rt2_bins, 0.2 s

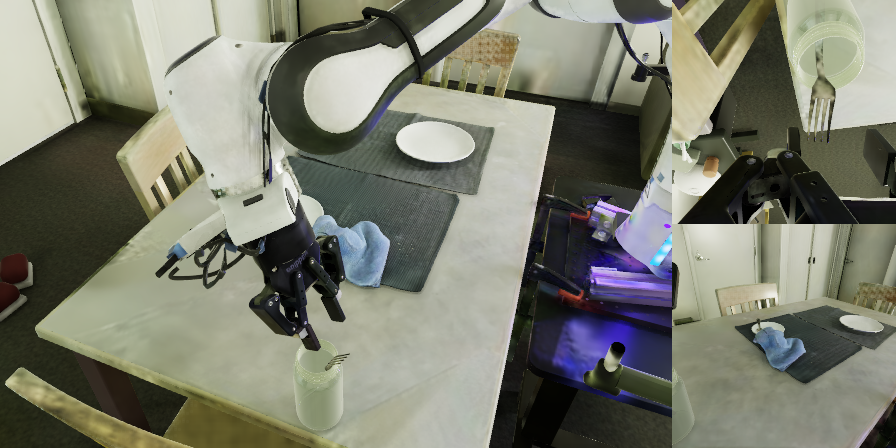R 441 534 200, -42 8 -90, -20 -98 1, 49. Camera 264 914 703, 30 -71 -63, -92 -39 0

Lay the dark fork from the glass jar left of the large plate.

0 122 130 114 127 128 122 127
